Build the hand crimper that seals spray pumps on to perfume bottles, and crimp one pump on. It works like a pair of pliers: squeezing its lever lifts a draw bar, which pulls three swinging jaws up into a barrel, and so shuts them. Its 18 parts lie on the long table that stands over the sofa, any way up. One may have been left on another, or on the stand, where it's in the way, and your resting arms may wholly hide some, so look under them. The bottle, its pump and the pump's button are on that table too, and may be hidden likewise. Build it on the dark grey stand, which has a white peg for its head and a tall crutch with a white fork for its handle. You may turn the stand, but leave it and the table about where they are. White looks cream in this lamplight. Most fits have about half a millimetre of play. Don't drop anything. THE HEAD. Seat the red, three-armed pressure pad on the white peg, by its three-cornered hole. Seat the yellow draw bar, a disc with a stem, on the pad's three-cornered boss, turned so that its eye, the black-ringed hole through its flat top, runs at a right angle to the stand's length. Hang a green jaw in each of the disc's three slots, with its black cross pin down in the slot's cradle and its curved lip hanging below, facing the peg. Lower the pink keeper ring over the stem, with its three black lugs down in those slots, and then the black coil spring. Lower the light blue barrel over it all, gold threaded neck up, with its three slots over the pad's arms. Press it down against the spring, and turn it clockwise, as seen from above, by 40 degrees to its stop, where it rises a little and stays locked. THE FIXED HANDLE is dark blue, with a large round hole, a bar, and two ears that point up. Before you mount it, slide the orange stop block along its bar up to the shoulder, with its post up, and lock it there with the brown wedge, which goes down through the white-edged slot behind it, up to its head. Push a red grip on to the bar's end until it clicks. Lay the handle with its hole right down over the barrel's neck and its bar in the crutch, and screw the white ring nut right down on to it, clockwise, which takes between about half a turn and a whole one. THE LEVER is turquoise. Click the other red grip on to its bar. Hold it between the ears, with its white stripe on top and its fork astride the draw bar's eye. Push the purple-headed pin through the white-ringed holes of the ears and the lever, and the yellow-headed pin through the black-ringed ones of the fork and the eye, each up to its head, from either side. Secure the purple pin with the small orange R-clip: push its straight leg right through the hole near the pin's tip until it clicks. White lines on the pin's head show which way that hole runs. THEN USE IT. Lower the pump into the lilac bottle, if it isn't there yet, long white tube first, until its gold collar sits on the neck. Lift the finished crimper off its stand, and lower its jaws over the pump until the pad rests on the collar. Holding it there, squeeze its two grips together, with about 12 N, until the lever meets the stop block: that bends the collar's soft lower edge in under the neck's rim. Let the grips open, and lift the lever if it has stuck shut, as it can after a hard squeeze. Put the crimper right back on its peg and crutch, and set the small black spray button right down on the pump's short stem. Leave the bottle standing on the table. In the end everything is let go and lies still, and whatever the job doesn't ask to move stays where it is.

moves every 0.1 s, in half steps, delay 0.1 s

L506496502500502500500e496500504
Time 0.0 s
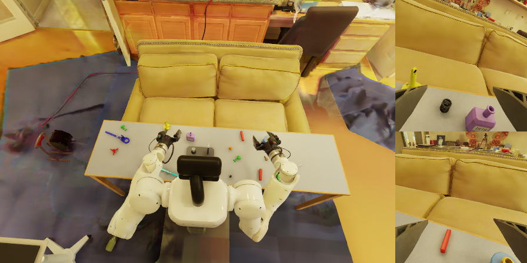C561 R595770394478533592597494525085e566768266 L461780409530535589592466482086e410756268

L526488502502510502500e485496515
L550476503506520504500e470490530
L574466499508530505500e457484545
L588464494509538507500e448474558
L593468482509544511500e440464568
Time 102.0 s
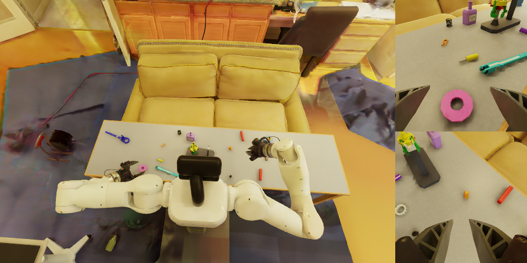C561 R574775369459583538568500573021e611730265 L407809356564550559567501426079e378696289

L480516477
hold
hold
hold
L509514509500500500489
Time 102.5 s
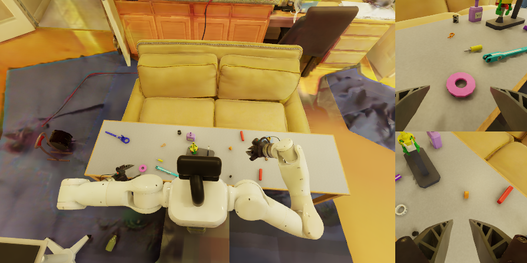C561 R574775369459583538568500573021e611730265 L402811352562550560570500428079e378699292

L517526517500500500489
L517520511500502498494
L509516507
L509518509
L513518509
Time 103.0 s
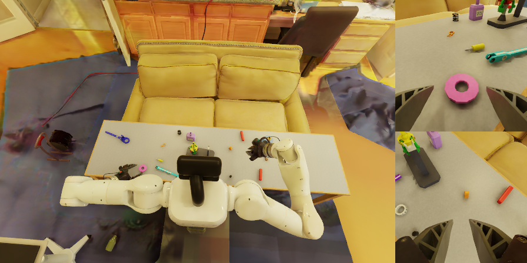C561 R574775369459583538568500573021e611730265 L406815356563550560570500428069e378702295

L508514505
L506512504
L506512506
L508510505
L508510505
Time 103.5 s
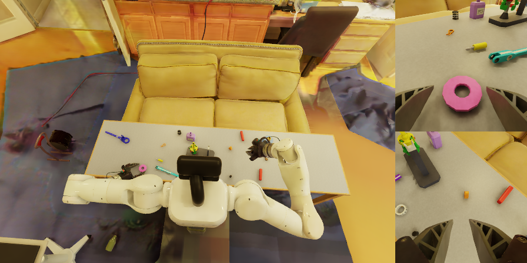C561 R574775369459583538568500573021e611730265 L408818358563550560570500428069e378705298

L506506506
L504504502
hold
L502502500500500500460
L502500500500500502460
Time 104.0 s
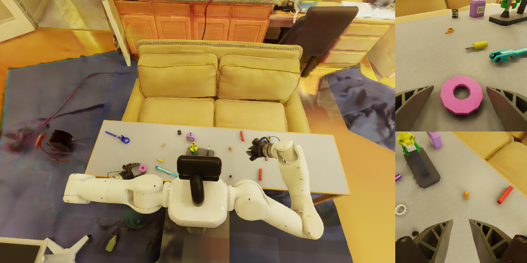C561 R574775369459583538568500573021e611730265 L409819359562550560570499428055e378705298

L502500500500500500460
L502500500500500500460
L500502500500500500460
L498500500500498500460
hold
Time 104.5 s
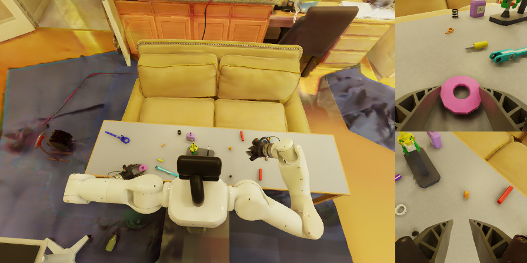C561 R574775369459583538568500573021e611730265 L409819359562550560570500428050e378705298

hold
hold
hold
L508472501500502500490
L516442505
L560428528502508500490
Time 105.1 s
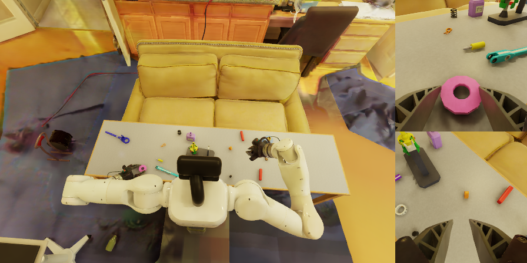C561 R574775369459583538568500573021e611730265 L409816358562551559569499428050e378702295

L605430541502518500490
L628424552504520498490
L625424548502520498490
L629422546502520498490
L627422546504522498490
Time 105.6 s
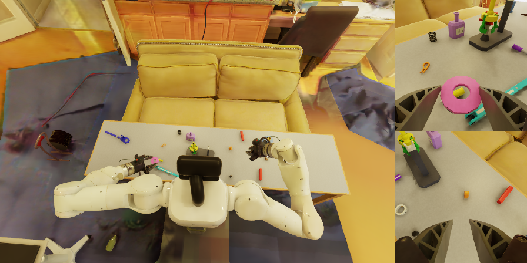C561 R574775369459583538568500573021e611730265 L435800366569553549558499419050e379694286

L627424544504522498490
L627424542502522498490
L629424540504522498490
L625424542504522498490
L625424542504522498490
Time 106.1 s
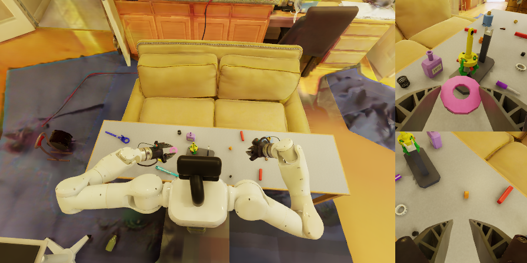C561 R574775369459583538568500573021e611730265 L469782377578553533540498409050e379699294

L623424542506522496490
L607440537504518496490
L588456532502516498490
L548498523502508500490
L515534513
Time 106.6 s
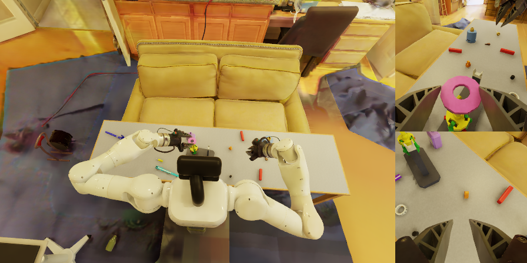C561 R574775369459583538568500573021e611730265 L494770385584550522526499403050e381707310

L498536504
L500514498
hold
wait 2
L500518502502502498490
L500538502502504496490
